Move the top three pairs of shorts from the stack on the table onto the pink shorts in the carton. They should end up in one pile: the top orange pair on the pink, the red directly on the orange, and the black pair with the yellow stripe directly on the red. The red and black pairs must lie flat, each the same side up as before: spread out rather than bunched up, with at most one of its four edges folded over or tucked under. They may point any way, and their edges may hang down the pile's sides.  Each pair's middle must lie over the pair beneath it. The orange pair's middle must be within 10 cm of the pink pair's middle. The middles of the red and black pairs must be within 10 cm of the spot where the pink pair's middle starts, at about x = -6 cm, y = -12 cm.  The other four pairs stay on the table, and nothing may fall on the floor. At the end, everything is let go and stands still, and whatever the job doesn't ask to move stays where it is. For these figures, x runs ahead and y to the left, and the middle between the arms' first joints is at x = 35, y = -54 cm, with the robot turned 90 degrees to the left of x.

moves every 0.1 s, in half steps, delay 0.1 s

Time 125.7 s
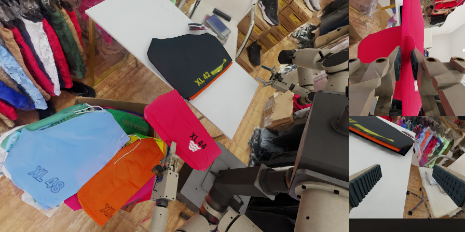C560 R694659404422533553543467584076e752630424 L561652283523523595521404518013e599655222

L410572409482488520490e452508441
L385590366474484525490e437508417
L378590334471484528490e434502402
L388578317469486526490e438494397
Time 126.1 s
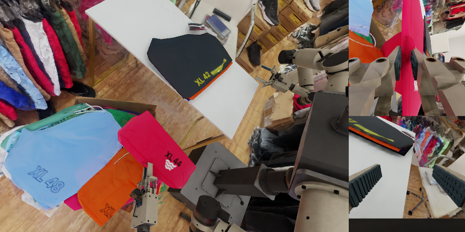C560 R694659404422533553543467584076e752630424 L541668260509541591534413536013e590657210

L407558321473488524490e449488402
L433536351479490519490e464486420
L463518409486494512490e479490452
L486506466495498503492e492494481
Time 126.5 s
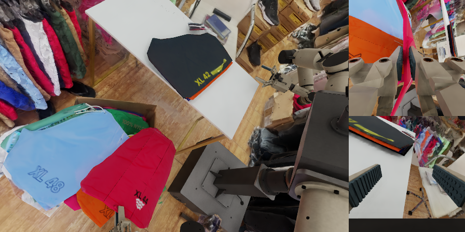C560 R694659404422533553543467584076e752630424 L524679227494556582543427553009e580655192

L497500492500500500492
L500500500500500500492
hold
hold
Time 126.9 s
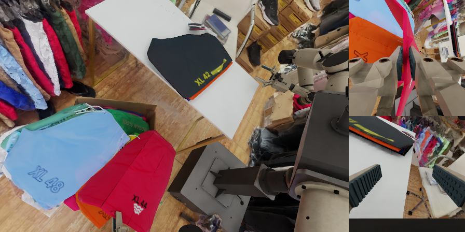C560 R694659404422533553543467584076e752630424 L523679224494557582543428554009e579654190

hold
hold
L492508496e497498499
L479528488498496501492e497498499
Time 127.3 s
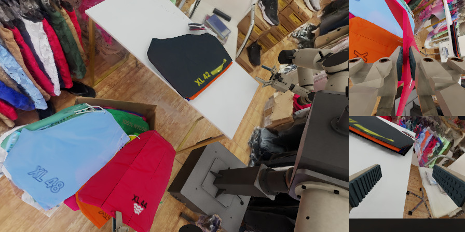C560 R694659404422533553543467584076e752630424 L522680224494557582543428554009e579654190

L465554478498490504492e498500501
L462580470496490505492e497500502
L468596468495494503492e493498500
L481600472492498503492e493496500
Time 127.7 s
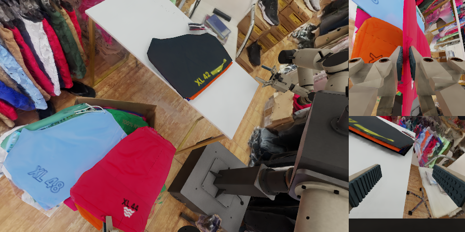C560 R694659404422533553543467584076e752630424 L515694219487559579542431559009e578654190

L492592481491500504492e496498501
L500574490493502505492e498500501
L505546494497504502491e497498499
L503516498498502501489e497498499
